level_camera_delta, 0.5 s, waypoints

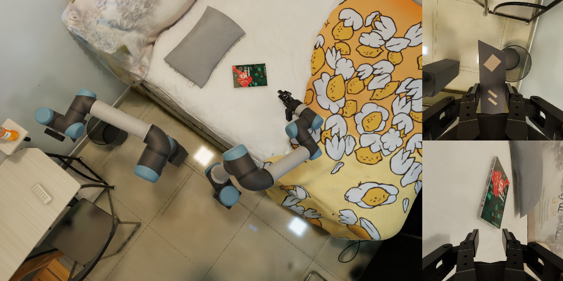R 409 1541 518, -51 49 70, -28 -87 40, 34. L -715 1427 290, 1 100 0, -89 1 46, 35. Camera 1558, 0 99 16, 100 0 0

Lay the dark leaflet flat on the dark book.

R513410352491534495547 L653484659500527500465
